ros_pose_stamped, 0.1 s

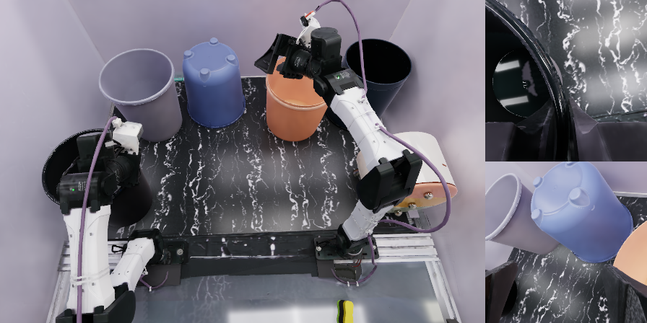R 463 -69 361, 75 60 -28, 39 -75 -54, 88. L 175 312 261, 67 -5 -74, -18 -98 -9, 11. Camera -160 20 937, 47 0 -88, -2 -100 -1
right_pose: {position: {x: 0.4633, y: -0.0695, z: 0.3611}, orientation: {x: -0.799, y: -0.029, z: -0.484, w: 0.355}}
right_gripper: {position: 0.0878}
left_pose: {position: {x: 0.1752, y: 0.3115, z: 0.2612}, orientation: {x: -0.928, y: 0.100, z: -0.358, w: 0.011}}
left_gripper: {position: 0.0110}

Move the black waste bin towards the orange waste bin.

right_pose: {position: {x: 0.4234, y: -0.0877, z: 0.3704}, orientation: {x: -0.821, y: 0.036, z: -0.406, w: 0.399}}
right_gripper: {position: 0.0871}
left_pose: {position: {x: 0.1890, y: 0.2915, z: 0.2931}, orientation: {x: -0.917, y: 0.094, z: -0.387, w: 0.025}}
left_gripper: {position: 0.0000}
